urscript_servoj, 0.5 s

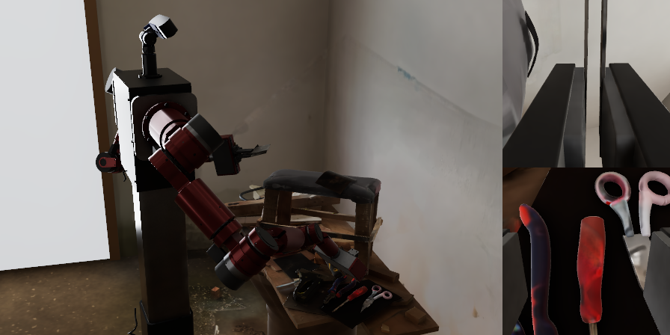R joints 128 -50 18 80 24 -30 -134, 508 -416 112, 64 23 -73, 29 -96 -4, 45. L joints -62 -86 137 -118 19 -6 -90, 383 135 352, 72 -66 20, -17 11 98, 5. Camera -342 -1652 997, 36 87 -34, 93 -38 0
servoj([2.2348, -0.8682, 0.3214, 1.3959, 0.4240, -0.5152, -2.3423]) # right
rq_move(107) # right
servoj([-1.0900, -1.5076, 2.3868, -2.0682, 0.3290, -0.0966, -1.5658]) # left
rq_move(238) # left

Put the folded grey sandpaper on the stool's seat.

rq_move(106) # right
servoj([-1.3658, -1.6131, 2.5004, -1.9971, 0.2639, 0.3453, -1.6592]) # left
rq_move(255) # left
